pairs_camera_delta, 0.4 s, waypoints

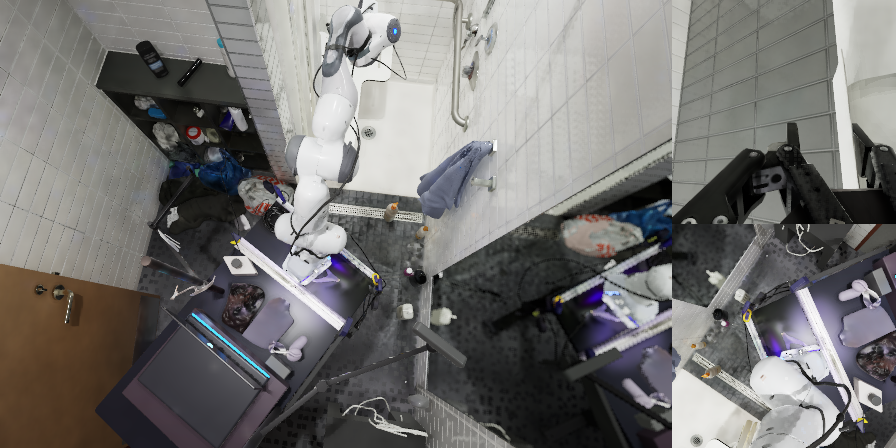R -9 -735 1387, -54 -44 72, -76 63 -18, 36. Camera 2084, 0 -27 -96

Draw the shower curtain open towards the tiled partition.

position x=+1 y=+2 z=-2 rotation rx=-0.1 ry=+0.4 rz=+0.0 grip=+1
